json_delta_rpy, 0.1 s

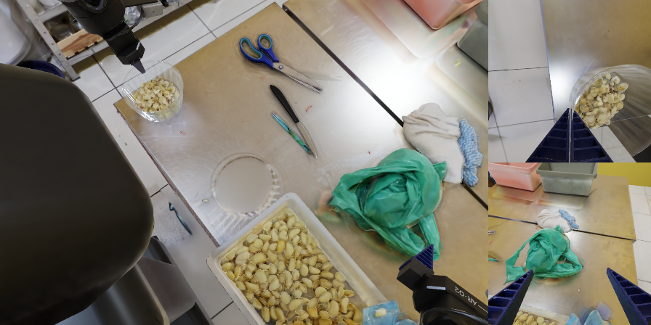R 439 -315 256, 79 23 -57, 28 -96 1, 103. L 254 367 88, 18 -18 -97, -1 -98 18, 4. Camera 166 -143 785, 20 26 -94, 82 -58 1

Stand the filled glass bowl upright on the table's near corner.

{"left": {"position": {"x": -0.7, "y": 3.8, "z": -3.3}, "grip": 0.00}}
